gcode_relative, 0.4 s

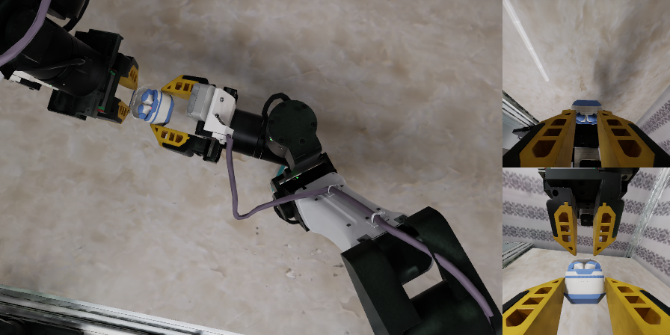R 350 132 161, 8 100 4, 98 -9 16, 44. L 349 177 189, 11 -28 -95, 99 -8 14, 21. Camera 154 -24 769, 23 4 -97, 19 -98 0

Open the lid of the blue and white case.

T1 G91 G1 X0.0 Y0.0 Z0.0 A0.0 B0.0 C0.0 S0.0
T2 G91 G1 X-0.5 Y0.8 Z0.4 A0.0 B-0.2 C0.0 S22.4
